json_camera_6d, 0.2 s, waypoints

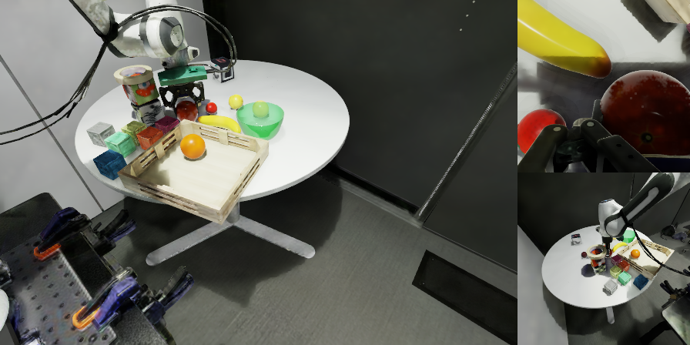R -249 -207 895, 1 73 68, -95 23 -23, 71. Camera 490, -1 -73 -68
{"arm": {"position": [-0.249, -0.207, 0.895], "rotation": [0.321, 0.643, -0.695, -0.947, 0.228, -0.226], "gripper": 0.071}}

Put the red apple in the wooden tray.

{"arm": {"position": [-0.251, -0.206, 0.892], "rotation": [0.324, 0.641, -0.696, -0.946, 0.227, -0.232], "gripper": 0.030}}
